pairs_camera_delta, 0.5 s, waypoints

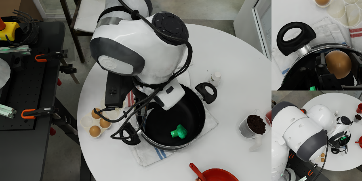R 7 44 634, -17 44 88, 4 -89 45, 39. Camera 765, -2 -46 -89

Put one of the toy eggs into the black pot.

position x=+46 y=+37 z=+59 rotation rx=+0.2 ry=+2.5 rz=-1.1 grip=-39
